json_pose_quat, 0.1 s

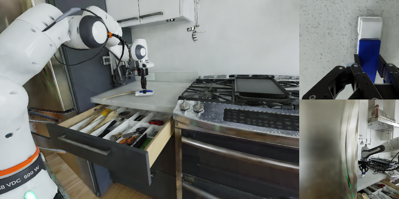R 737 202 35, 1 0 -100, 79 61 1, 32. Camera 13 -510 312, 69 64 -32, 66 -75 -8
{"arm": {"position": [0.737, 0.202, 0.035], "rotation": [0.005, 0.441, 0.897, 0.002], "gripper": 0.032}}

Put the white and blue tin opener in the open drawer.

{"arm": {"position": [0.724, 0.193, 0.084], "rotation": [-0.003, 0.440, 0.898, -0.002], "gripper": 0.000}}
